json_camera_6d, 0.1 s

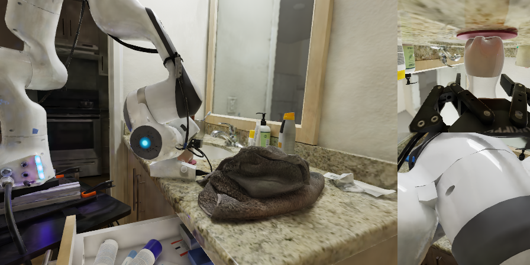R -47 35 775, 18 4 98, -98 -7 18, 74. Camera 216, 4 -99 -14
{"arm": {"position": [-0.047, 0.035, 0.775], "rotation": [-0.073, 0.997, -0.032, -0.981, -0.066, 0.182], "gripper": 0.074}}

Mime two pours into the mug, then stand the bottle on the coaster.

{"arm": {"position": [-0.049, 0.028, 0.774], "rotation": [-0.077, 0.997, -0.026, -0.981, -0.071, 0.182], "gripper": 0.074}}
